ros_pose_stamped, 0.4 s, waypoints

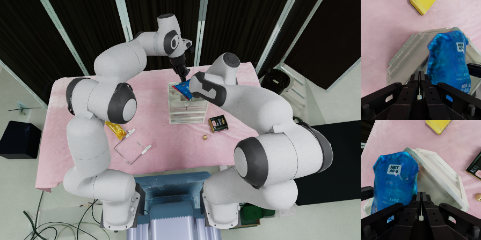R 471 -153 256, 24 24 -94, -67 -66 -34, 1. L 553 -67 258, -24 -24 -94, -66 -67 34, 1. Camera -161 -29 1145, 47 -2 -88, -2 -100 1
right_pose: {position: {x: 0.4709, y: -0.1533, z: 0.2564}, orientation: {x: -0.909, y: 0.378, z: -0.065, w: 0.162}}
right_gripper: {position: 0.0014}
left_pose: {position: {x: 0.5533, y: -0.0670, z: 0.2579}, orientation: {x: 0.910, y: -0.377, z: -0.069, w: 0.158}}
left_gripper: {position: 0.0014}

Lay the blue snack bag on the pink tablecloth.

right_pose: {position: {x: 0.4742, y: -0.1496, z: 0.2596}, orientation: {x: -0.909, y: 0.378, z: -0.066, w: 0.163}}
right_gripper: {position: 0.0000}
left_pose: {position: {x: 0.5499, y: -0.0699, z: 0.2615}, orientation: {x: 0.909, y: -0.380, z: -0.066, w: 0.159}}
left_gripper: {position: 0.0000}
